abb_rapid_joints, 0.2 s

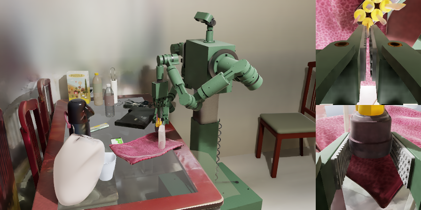R joints 87 -71 39 87 -51 15 -123, 314 -27 64, 44 88 -20, 90 -44 0, 40. L joints -134 -117 155 -88 -37 124 -15, 332 36 172, -1 -2 -100, -95 -31 2, 3. Camera 943 1678 878, -32 -88 -34, -94 34 0
T_ROB_R: MoveAbsJ [86.9,-71.3,38.5,87.1,-50.8,15.2,-123.5], vmax, fine, tool0;
T_ROB_R: g_MoveTo 39.7;
T_ROB_L: MoveAbsJ [-133.9,-116.6,154.6,-88.3,-37.4,123.8,-15.5], vmax, fine, tool0;
T_ROB_L: g_MoveTo 2.8;

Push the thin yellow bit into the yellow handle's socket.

T_ROB_R: g_MoveTo 29.5;
T_ROB_L: MoveAbsJ [-134.7,-117.2,153.9,-88.3,-37.8,124.7,-15.5], vmax, fine, tool0;
T_ROB_L: g_MoveTo 0.0;
